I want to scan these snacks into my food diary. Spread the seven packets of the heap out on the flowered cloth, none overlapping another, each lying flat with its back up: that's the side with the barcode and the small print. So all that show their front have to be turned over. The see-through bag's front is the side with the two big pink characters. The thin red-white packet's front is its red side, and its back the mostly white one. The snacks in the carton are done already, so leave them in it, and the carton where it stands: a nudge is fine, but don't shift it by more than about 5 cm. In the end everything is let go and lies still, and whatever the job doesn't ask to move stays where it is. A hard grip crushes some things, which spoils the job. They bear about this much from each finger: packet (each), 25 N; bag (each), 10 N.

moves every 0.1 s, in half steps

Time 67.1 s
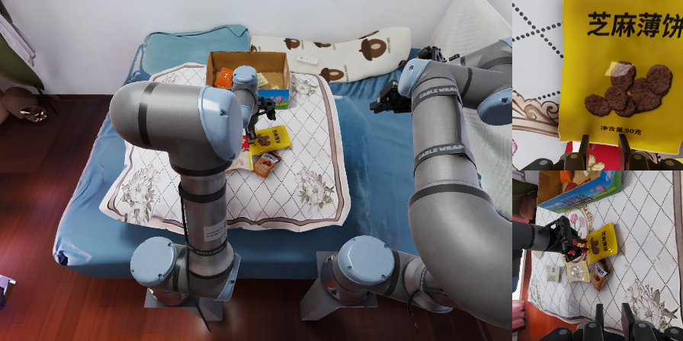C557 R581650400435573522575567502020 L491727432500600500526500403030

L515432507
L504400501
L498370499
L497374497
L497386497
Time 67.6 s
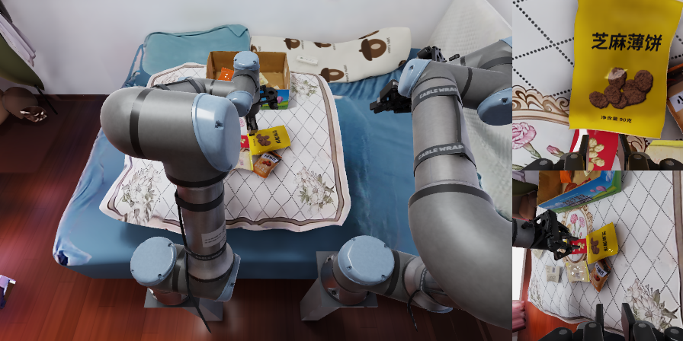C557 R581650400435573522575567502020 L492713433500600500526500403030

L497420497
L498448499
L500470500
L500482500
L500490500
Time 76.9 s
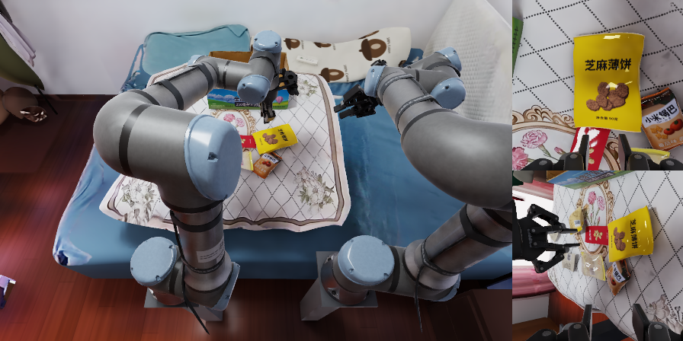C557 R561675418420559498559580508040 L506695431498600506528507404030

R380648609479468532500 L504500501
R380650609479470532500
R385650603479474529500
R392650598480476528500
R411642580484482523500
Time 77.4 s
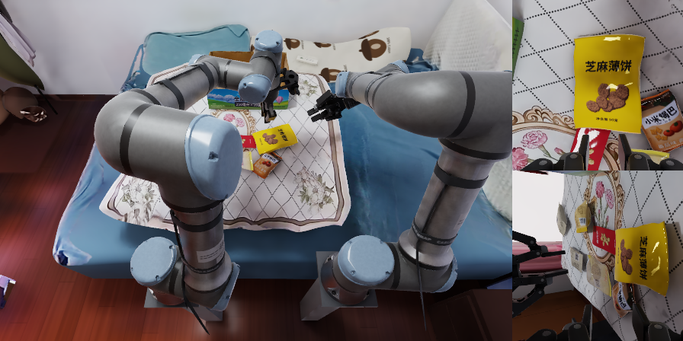C557 R544697434413545480544589506040 L506695431498600506529507404030

R428636563488486518500
R453610542491492511500
R470588524495494506500
R484558513
R492536506
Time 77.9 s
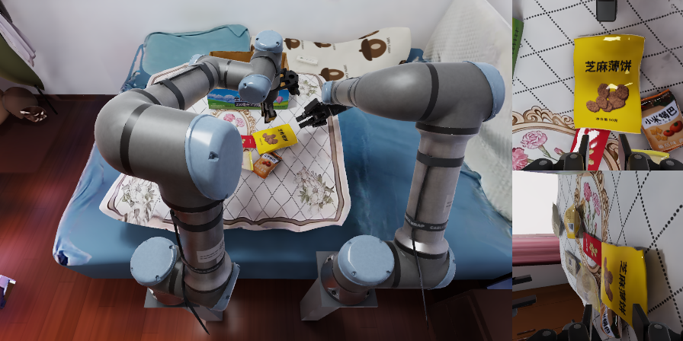C557 R537712440411538474539592504040 L506695431498600506529507404030

R495520503
R497510500
R499506502
hold
hold
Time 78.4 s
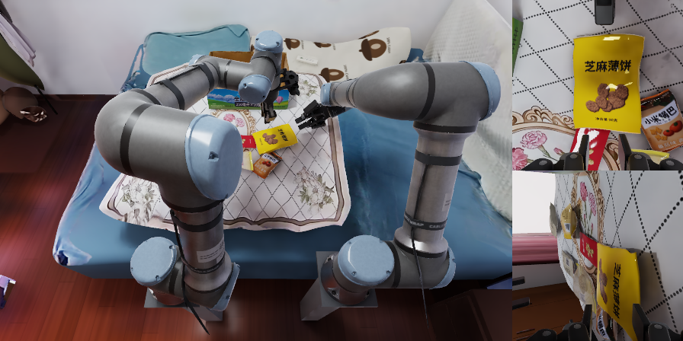C557 R537714440412538473539592504040 L506695431498600506529506404030

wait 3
L497512500
L493526499
L483560496
L475590493
L468620489
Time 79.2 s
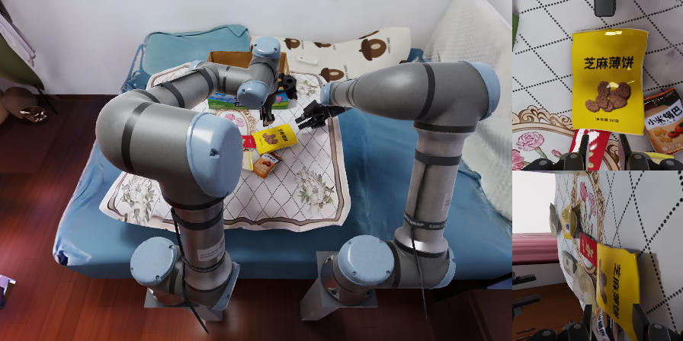C557 R537715440412538473539592504040 L505700431498600506529507404030

L463638488
L466638488502500501500
L470634489
L479608491
L485586493
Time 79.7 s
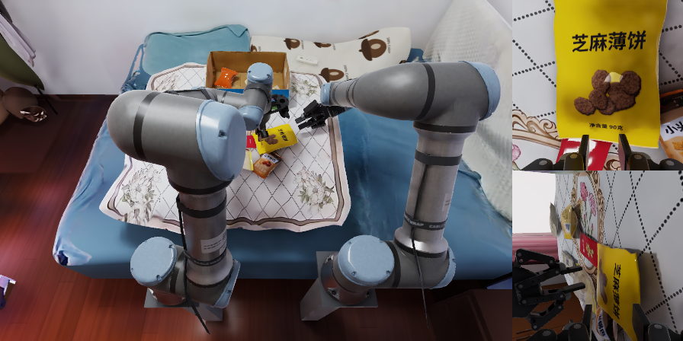C557 R537714440412538473539592504040 L500720429498600507529507404030

L491556495
L494534498
L498520499
L498510499
L500506500
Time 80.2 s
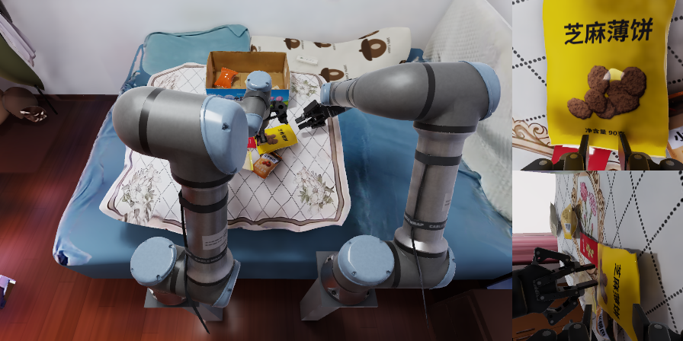C557 R537714440412538473539592504040 L499725429498600507529508404030

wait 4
L500500500
L500502500
hold
L500504500
L500506500
L500506500
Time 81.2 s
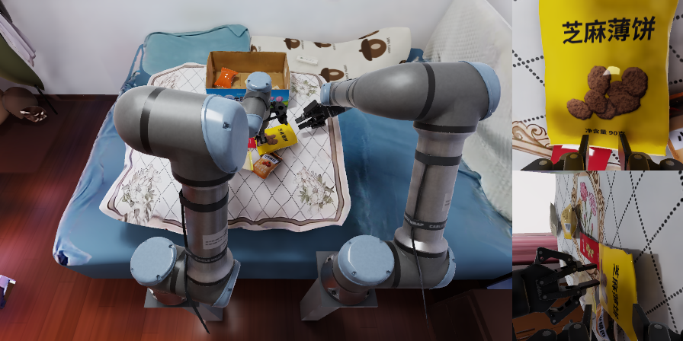C557 R537714440412538473539592504040 L499726429498600507529508404030

L498506499
L498508499
L498506499
L498508499
L498508499
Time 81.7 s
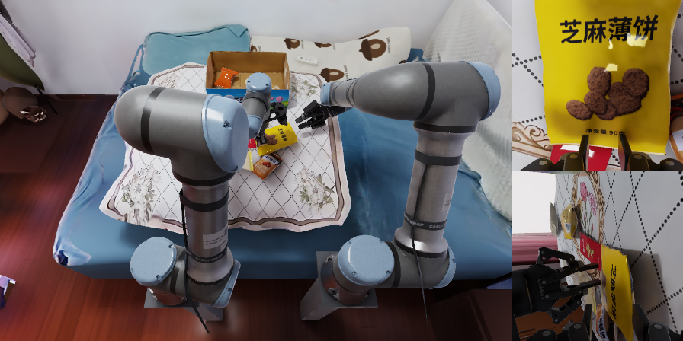C557 R537714440412538473539592504040 L499727429498600507529508404030

L498506499
L498506499
L498506499
L500500500
hold
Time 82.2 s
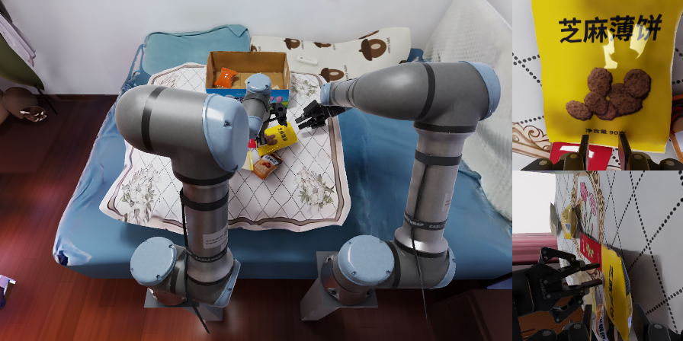C557 R537714440412538473539592504040 L499727429498600507529508404030

hold
L498496499
L500496500
L500496500
L500496500
L499496502
L499496502
L499496502
L499498502
L500502500
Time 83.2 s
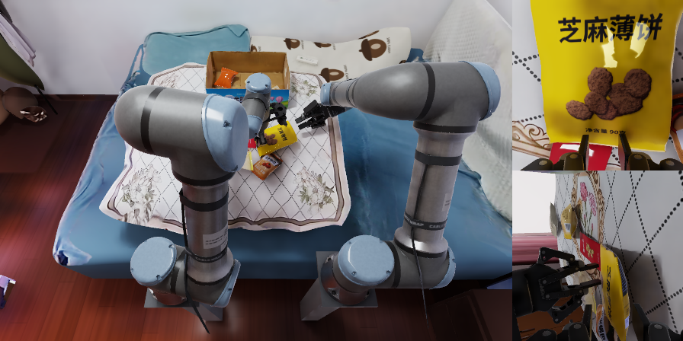C557 R537714440412538473539592504040 L499727429498600507529508404030

hold
L500504500
L502504501
L500504500
L500504500
L501506498
L501504498
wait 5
R495502496
R491506495
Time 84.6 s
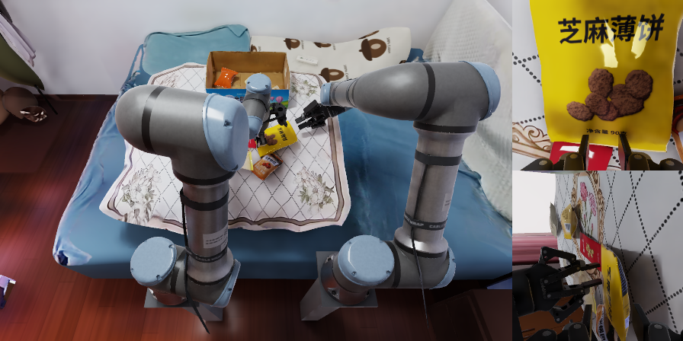C557 R537714440412538473539592504040 L499727429498600507529508404030

R483514489504500498500
R473520486505498497500
R471520484507498495500
R473516486507498495500
R480510489505498497500
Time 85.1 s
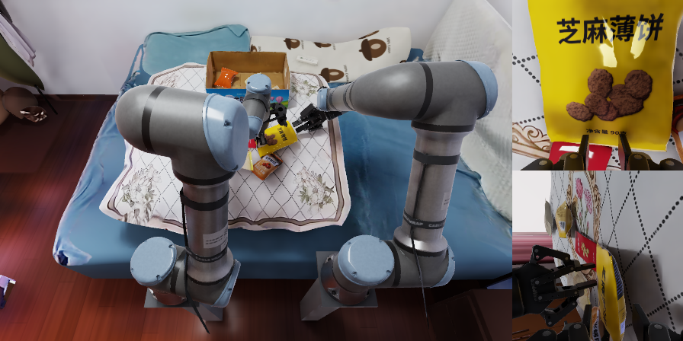C557 R534717438412540474540591507040 L499727429498600507529507404030

R487504494
R493500496
R496498499
R497498500
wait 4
R498500499
R497500497
R494502498
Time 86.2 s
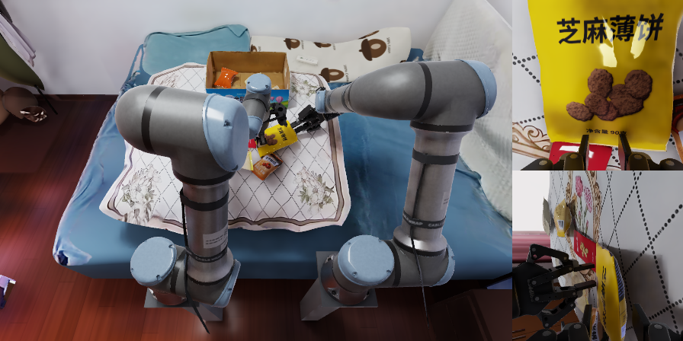C557 R532718438413541474541591508040 L499727429498600507529507404030

R494502498
R494504498
R493504496
R493504496
R491504498
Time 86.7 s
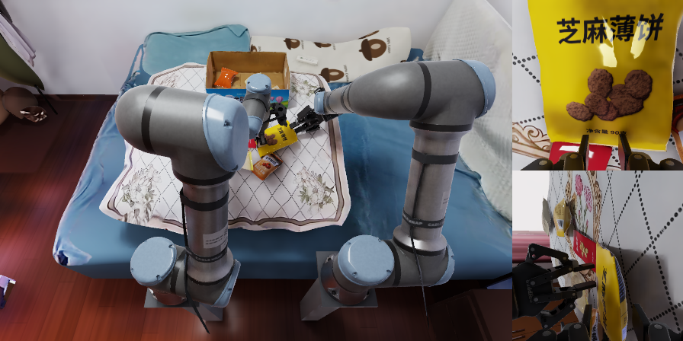C557 R531718437413541474541591508040 L499727429498600507529507404030

R493502499
R493502499
R493504499 L500502500
R494504498
R493504496
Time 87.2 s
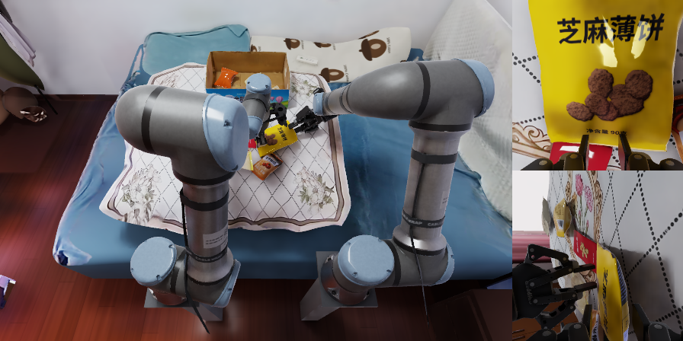C557 R530718437413541474541591508040 L499727429498600507529508404030

R493504496
R493504496
R494504498
R494504498
R493504499
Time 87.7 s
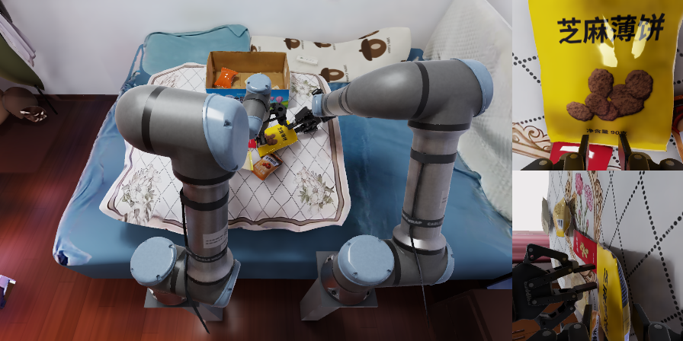C557 R529719437413541474541591508040 L499727429498600507529508404030

R493506499
R491506498
R493506496
R493506496
R493506496
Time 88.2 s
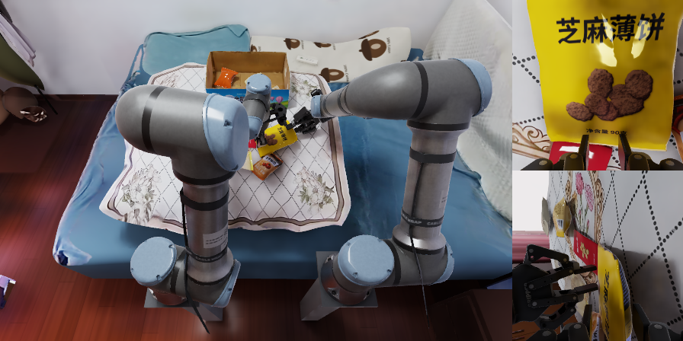C557 R528719437413541474541591508040 L499728429498600507529508404030

R494506498
R494506498
R494506498
R493508496
R493508496
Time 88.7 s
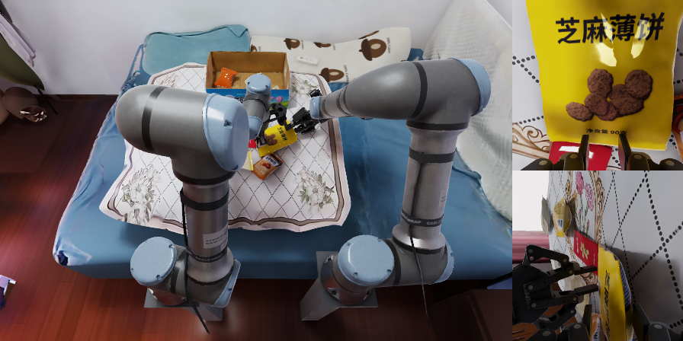C557 R527719436413541474541591508040 L499728429498600507529507404030

R493508496
R493508496
R493508496
R493508496
R494506498
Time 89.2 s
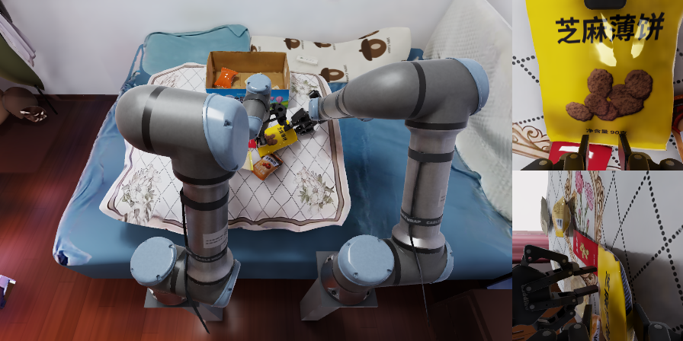C557 R526720436413541474541591508040 L499728429498600507529507404030

R494506498
R494506498
R493506496
R493506496
R493506496
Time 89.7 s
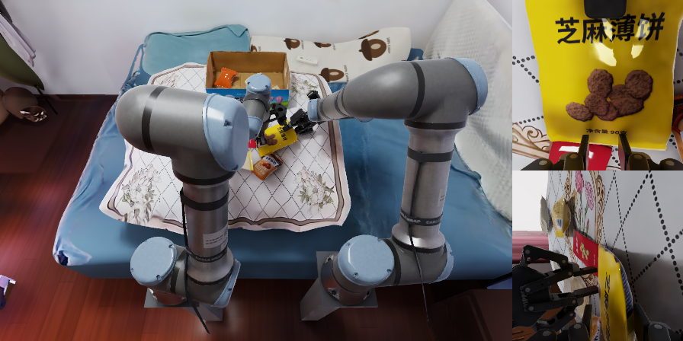C557 R525720436413541474541591508040 L499728429498600507529507404030

R491506498
R493506496
R493506496
R493506496
R493506496
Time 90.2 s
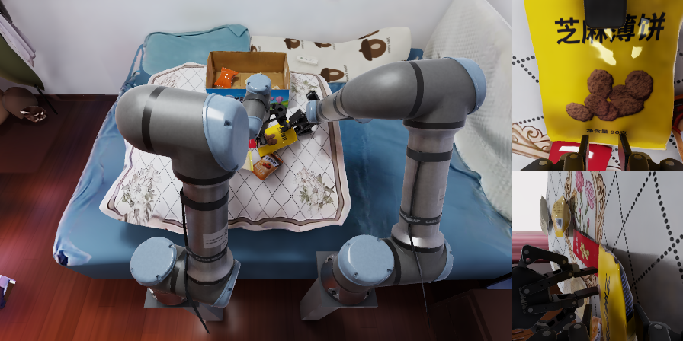C557 R523721435413541474541591508040 L499728429498600507529507404030

R491504498
R491504498
R491504498
R493504496
R494504498
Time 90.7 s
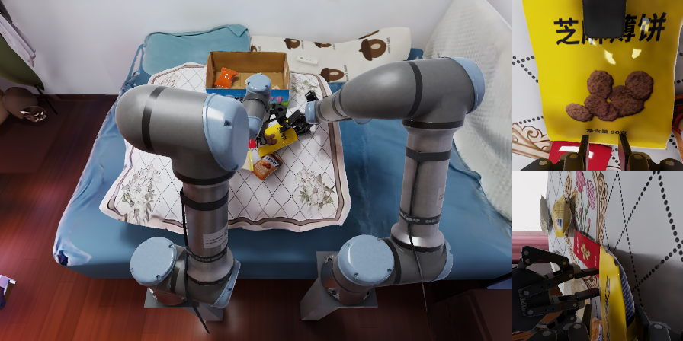C557 R522721435413541474541591508040 L499728429498600507529507404030

R494504498
R494504498
R494502498 L499500502
R493502496
R493502496
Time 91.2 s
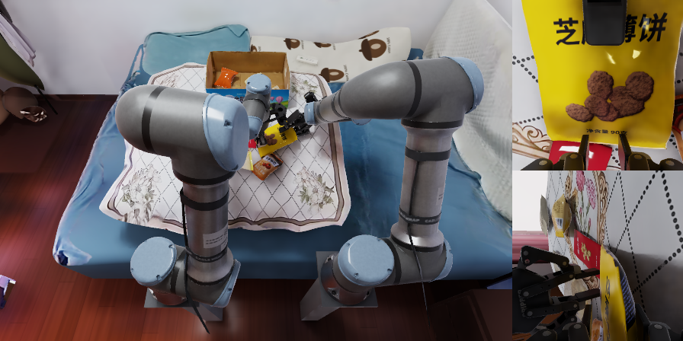C557 R521721435413541474541591508040 L499728429498600507529507404030

R493502496
R493502496
R494502498 L500502500
R496502499
hold
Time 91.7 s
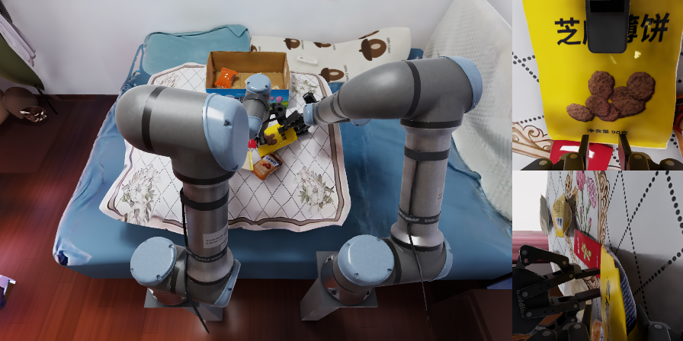C557 R520721434413541474541591508040 L499728429498600507529508404030

hold
hold
hold
R500502500498500499488
R500504500498500499488
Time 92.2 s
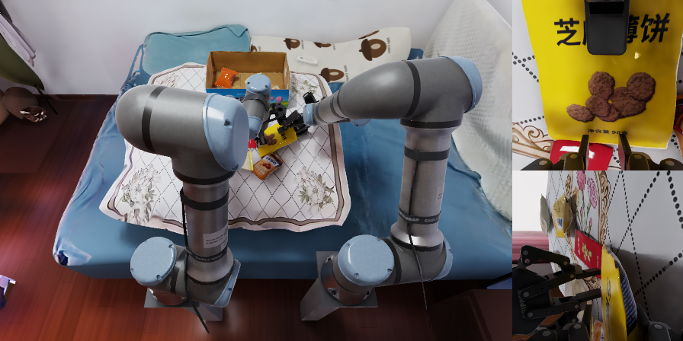C557 R520721434413541474541591508040 L499728429498600507529508404030

R503504500500500497488
R504506501
R504506501501500498494
R504506501
R504506501
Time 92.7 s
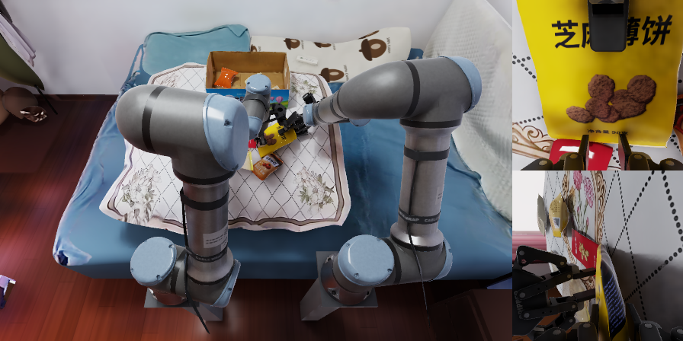C557 R520722434413542474542591508028 L499728429498600507529508404030

R504504501
R504504501 L500500500
R504502501
hold
L500502500
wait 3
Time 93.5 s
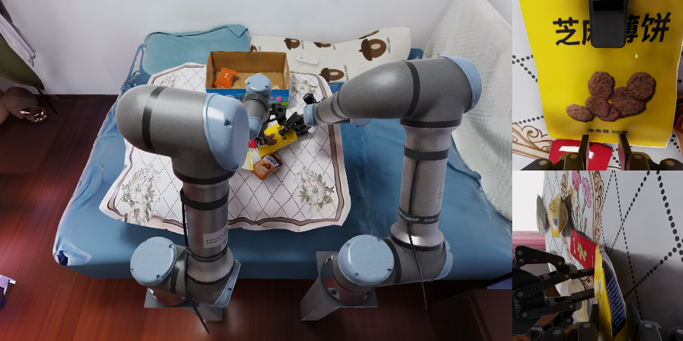C557 R521722434413542474541591508028 L499728429498600507529508404030

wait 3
L498492499
L496486499
R499498502 L491470498
R499496502 L485454496
R499496502498500499493 L484452497
R499494502498500499493 L486452499
R500494500500500500493 L490464500
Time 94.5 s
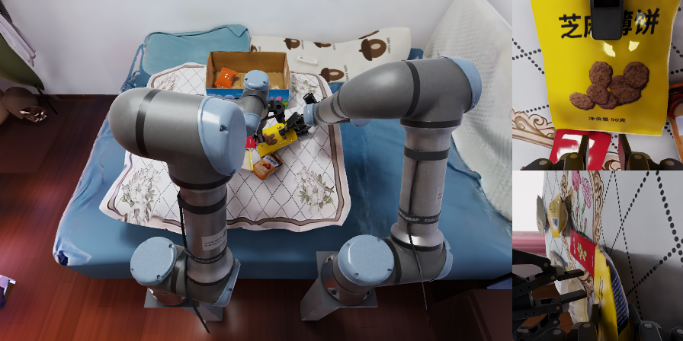C557 R521722434413542474542591508026 L497723428498600507529507404030

R500494500 L493476499
R498496499 L497484500
L499490502
L499492502
L499494502
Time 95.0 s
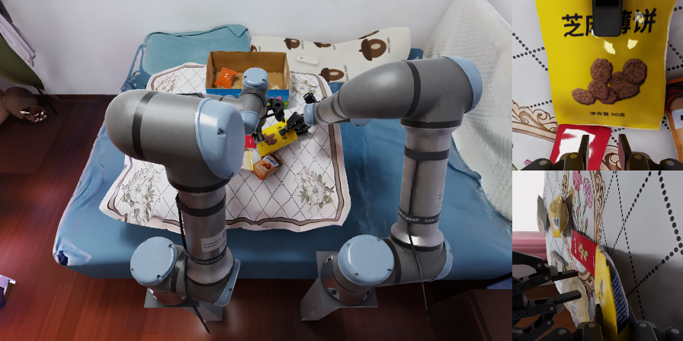C557 R521722434413542474542591508021 L497721428498600507529507404030

L499494502
L499496502
hold
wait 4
L494486498
L485472496
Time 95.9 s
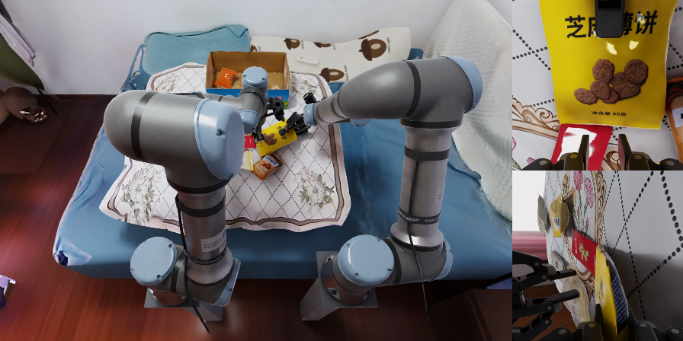C557 R521722434413542474541591508021 L496720428498600507529508404030

L463436488498496499500
L443406482497492497500
L412380469490478490540
L386362459484466485540
R502486501502500491500 L361358446477448474540
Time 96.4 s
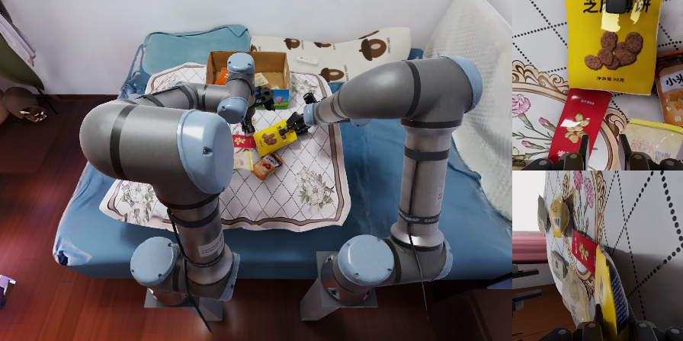C557 R521722434413542474541591508021 L486706425501600504536503407037

R502470501505500484500 L342358438473434467540
R502440504512500463500 L331360432470424460540
R502414504519500446500 L325362430470418458529
R503396505525500425500 L324362428473414454517
R508384506531500409500 L322362430475410451517
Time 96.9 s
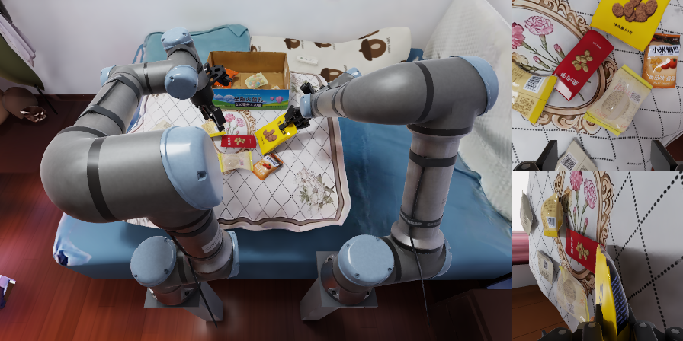C557 R521713435424561477559579515021 L461685415521597493567480428085

R512384510534504398500 L322362430479408450500
R517386514533508393500 L321362431482406446500
R523396519533514390500 L321362431487406446500
R526406521531518389500 L320362433490404446500
R531426525527522388500 L327368436496408448500
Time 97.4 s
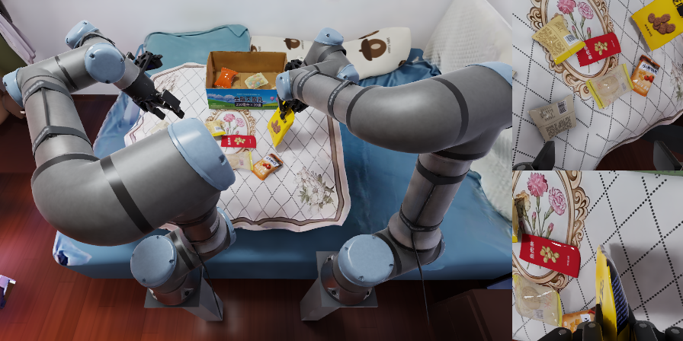C557 R523698436469595490592533521021 L434665405549587501583454468087

R531442528524526388500 L335374440499410450500
R532468531521526388500 L364396451500426459500
R530486530520526387500 L392418461501440467500
R526510529517522385500 L428444475502460478500
R521528528514520385500 L456466485500476487500
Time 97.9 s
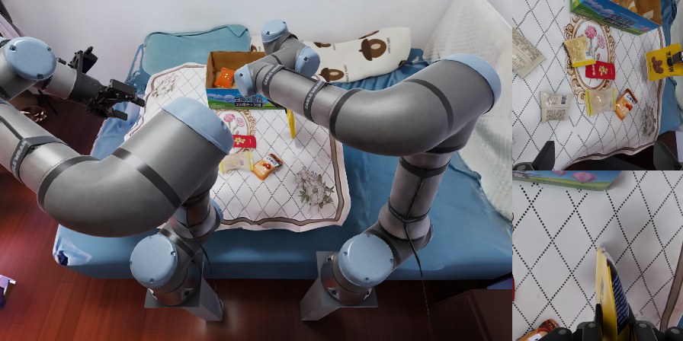C557 R528695440527596500596473508021 L414650398561576522578438498087

R515550525512514384500 L476482491501486493500
R509566523510512384500 L490492497500494497500
R505582519507506387500 L496496499
R500594516505504393500
R498588512505500411500
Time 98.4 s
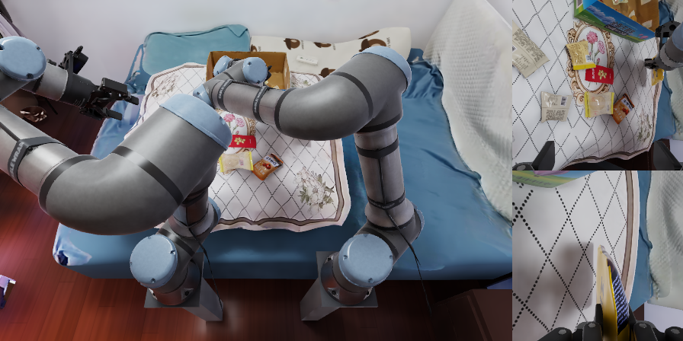C557 R530705443576565500565424501021 L412649398562575524577436502087

R497580510504500429500
R498556506502498453500
R499536504503498471500
R499520502501500486500
R499510502501500493500
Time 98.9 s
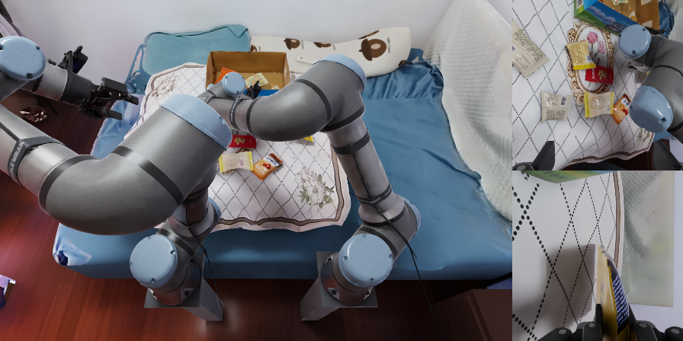C557 R530713444590545501545410500021 L412648398562575524577436502087

R499506502
hold
hold
hold
R500500500500500500519
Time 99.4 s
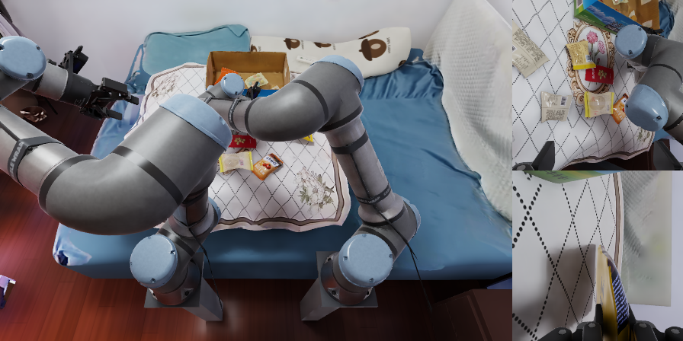C557 R530714444590543501543410500021 L412648398562575524577436502087

R500502500499500502519
R501512498501500508519
R503524500500500516519
R501536498498500524511
R498544499499500530500
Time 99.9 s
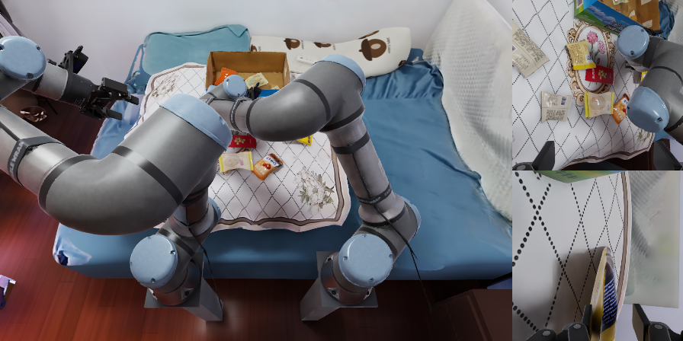C557 R530717444588548501548412500040 L412648398562575524577436502087

R477538499500500526500
R459528500501500521500
R439516499500500513500
R424508498501500508500
R418490500
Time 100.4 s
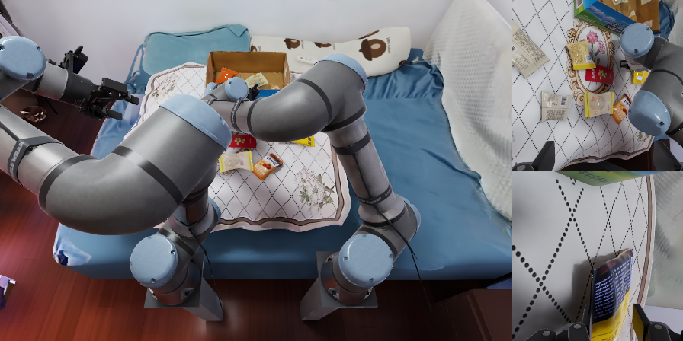C557 R523721444583556501556417500040 L412649398562575524577436502087

R419476498
R429436499499500502540
R439402499500500500540
R454394499500500500540
R466396498500500500540
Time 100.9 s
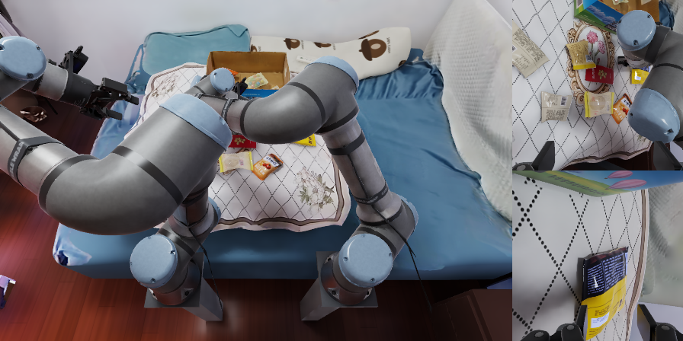C557 R513712444582557501557418501055 L412649398562575524577436502087

R477422499500500500539
R486448499500500500525
R493470499500500500511
R496482499502500501508
R498490499
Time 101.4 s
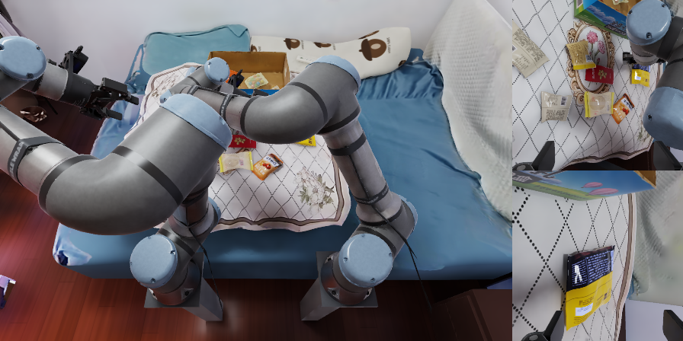C557 R511704444582557501557418501088 L412649398562575524577436502087

R498492499
R500494500
hold
hold
hold
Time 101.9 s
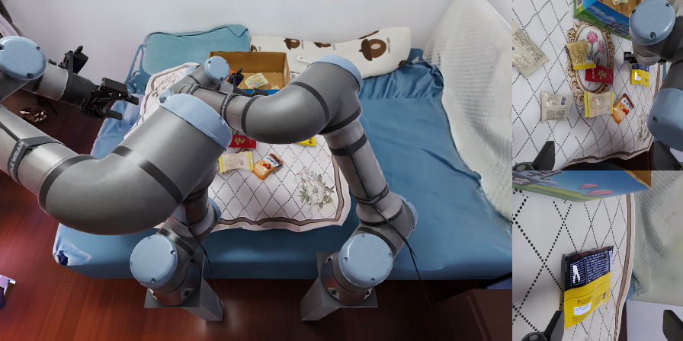C557 R511703444582557501557418500088 L412649398562575524577436502087

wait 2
R501502493489494504492
R501502486481488508492
R502500468459468518492
R502498453443452529490
R502496437426432537500
